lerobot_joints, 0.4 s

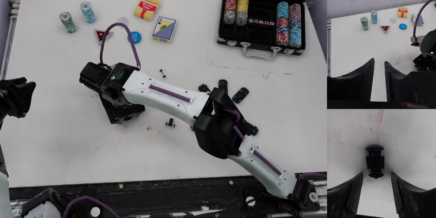R joints 57 147 131 -64 9 36, 279 123 15, 22 8 -97, 34 -94 0, 57. L joints 30 48 35 -3 48 11, 294 337 236, 93 -32 -19, -32 -95 1, 19. Camera -24 28 803, 37 -2 -93, -7 -100 0
{"right_j1.pos": 57.3, "right_j2.pos": 146.5, "right_j3.pos": 131.2, "right_j4.pos": -64.0, "right_j5.pos": 8.8, "right_j6.pos": 36.5, "right_grip.pos": 70, "left_j1.pos": 29.6, "left_j2.pos": 47.5, "left_j3.pos": 35.3, "left_j4.pos": -3.4, "left_j5.pos": 47.7, "left_j6.pos": 10.6, "left_grip.pos": 23}

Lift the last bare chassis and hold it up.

{"right_j1.pos": 57.3, "right_j2.pos": 146.5, "right_j3.pos": 131.5, "right_j4.pos": -64.1, "right_j5.pos": 8.7, "right_j6.pos": 36.4, "right_grip.pos": 70, "left_j1.pos": 29.6, "left_j2.pos": 47.5, "left_j3.pos": 35.3, "left_j4.pos": -3.4, "left_j5.pos": 47.8, "left_j6.pos": 10.6, "left_grip.pos": 22}
